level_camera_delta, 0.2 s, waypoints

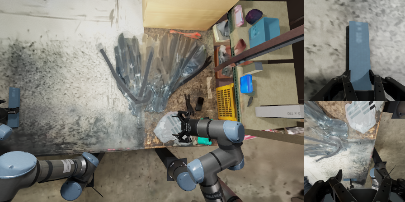R 223 774 -69, -50 87 0, 0 0 -100, 87. L -774 1182 21, -1 97 25, 100 1 2, 50. Camera 1197, 15 99 7, 99 -15 0

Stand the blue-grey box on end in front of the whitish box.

R500500500500500500499 L500494500500500500460
